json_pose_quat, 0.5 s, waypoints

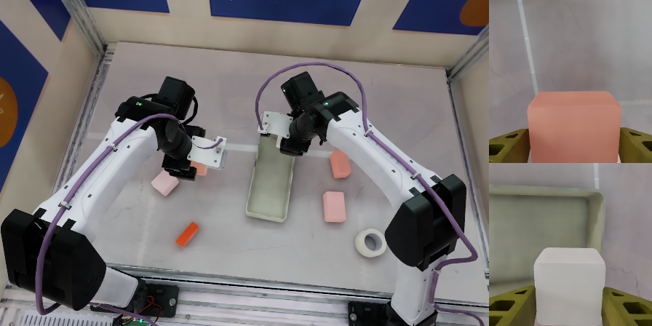R 416 -38 92, 25 18 -95, 96 -12 24, 41. L 320 189 135, 13 -23 -97, -98 11 -16, 61. Camera 40 59 802, 38 2 -92, 8 -100 1
{"right": {"position": [0.416, -0.038, 0.092], "rotation": [0.021, 0.731, 0.664, 0.155], "gripper": 0.041}, "left": {"position": [0.320, 0.189, 0.135], "rotation": [0.025, 0.654, -0.745, 0.130], "gripper": 0.061}}

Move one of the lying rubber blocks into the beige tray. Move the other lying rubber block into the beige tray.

{"right": {"position": [0.416, -0.034, 0.091], "rotation": [0.015, 0.727, 0.668, 0.158], "gripper": 0.029}, "left": {"position": [0.320, 0.188, 0.139], "rotation": [0.025, 0.652, -0.746, 0.132], "gripper": 0.047}}
